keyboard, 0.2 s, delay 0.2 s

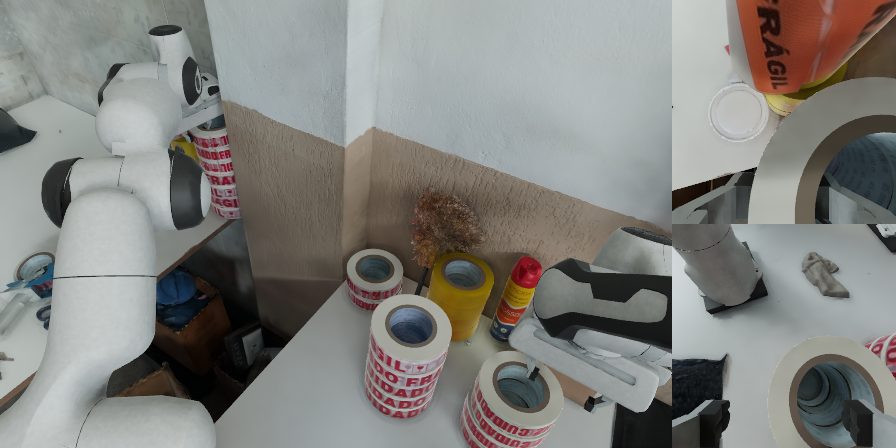R 363 654 350, -17 96 -23, -80 0 60, 77. L -361 572 1011, -1 98 19, 76 -12 64, 34. Camera 873, 0 66 75, 100 0 0

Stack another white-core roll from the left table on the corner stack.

L> a20 r8 s24 j1 x34
